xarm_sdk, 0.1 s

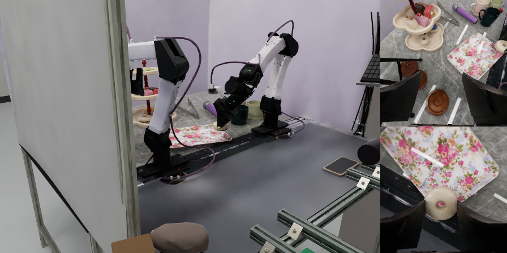R 66 -39 90, 60 38 -71, 51 -86 -3, 64. L 250 270 247, 44 -83 -34, -88 -47 0, 85. Camera -881 879 583, 73 -58 -36, -62 -78 0
right.set_servo_cartesian([65.8, -39.0, 89.6, -177.5, -45.1, 28.6])
right.set_gripper_position(620)
left.set_servo_cartesian([249.5, 270.0, 246.7, 180.0, -69.8, -61.9])
left.set_gripper_position(831)

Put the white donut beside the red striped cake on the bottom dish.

right.set_servo_cartesian([69.4, -37.8, 88.4, -177.6, -45.6, 28.4])
right.set_gripper_position(553)
left.set_servo_cartesian([249.7, 270.0, 246.9, 180.1, -69.9, -62.1])
left.set_gripper_position(841)
